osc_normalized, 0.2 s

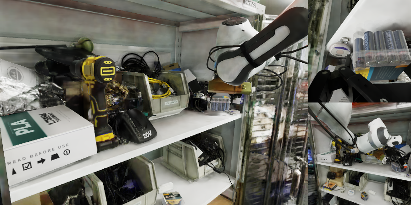R 759 -174 375, 43 -38 -82, 66 76 0, 74. Camera 165 446 536, 87 -45 -20, -46 -89 2

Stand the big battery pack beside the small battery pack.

[-0.188, 0.010, 0.001, 0.000, -0.004, 0.106, 0.23]
